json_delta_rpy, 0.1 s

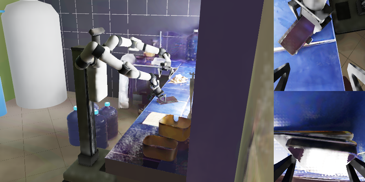R 444 274 21, 38 31 -87, -65 76 -1, 74. L 422 398 187, -8 -47 -88, -98 17 0, 89. Camera 918 -1651 819, -32 88 -34, 94 34 0

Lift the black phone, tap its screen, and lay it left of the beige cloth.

{"right": {"position": {"x": 0.4, "y": 0.2, "z": 0.6}, "rotation": {"roll": -0.1, "pitch": -0.4, "yaw": 0.1}, "grip": 0.37}, "left": {"grip": 1.00}}
